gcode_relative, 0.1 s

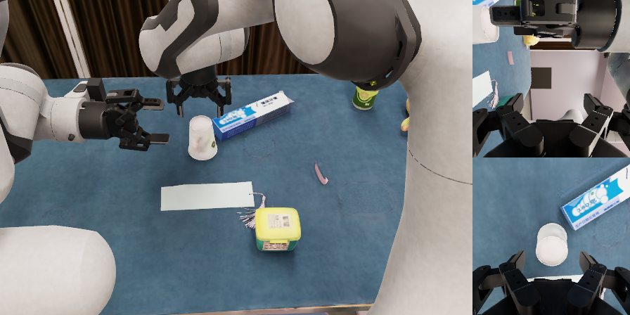R 496 71 125, 0 0 -100, 0 -100 0, 77. L 387 134 197, -1 -100 1, 1 1 100, 85. Camera -171 -2 747, 65 -1 -76, 1 -100 3

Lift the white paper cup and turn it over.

T1 G91 G1 X0.0 Y0.0 Z0.0 A0.0 B0.0 C0.0 S77.0
T2 G91 G1 X0.0 Y0.0 Z0.0 A0.0 B0.0 C0.0 S84.7
